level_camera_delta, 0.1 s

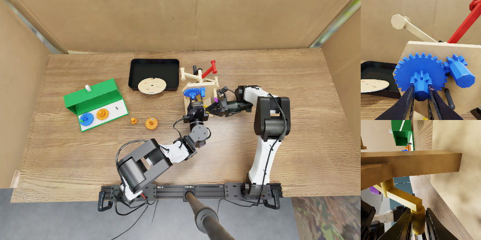R 124 829 337, -97 23 -8, 23 97 2, 15. L 46 708 333, -10 0 100, 99 -5 10, 16. Camera 893, -1 94 33, 100 1 0

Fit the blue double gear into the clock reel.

R500500500500500500485 L500500500500500500488
